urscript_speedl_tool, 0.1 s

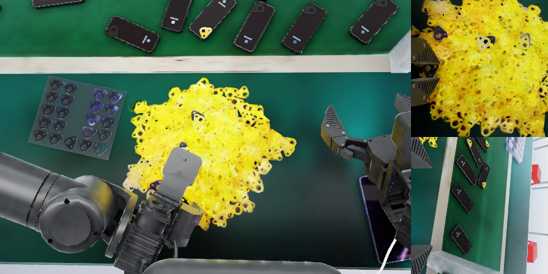R 231 731 216, -13 58 80, 99 0 17, 108. L -77 834 44, 5 98 18, 90 4 -44, 21. Camera 870, -4 98 21, 100 4 0

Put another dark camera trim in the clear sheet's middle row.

speedl(in_tool([0.000, 0.000, 0.000, 0.00, 0.00, 0.00]), a=5) # right
rq_move(0) # right
speedl(in_tool([0.011, -0.070, -0.003, 0.00, 0.00, 0.00]), a=5) # left
rq_move(221) # left
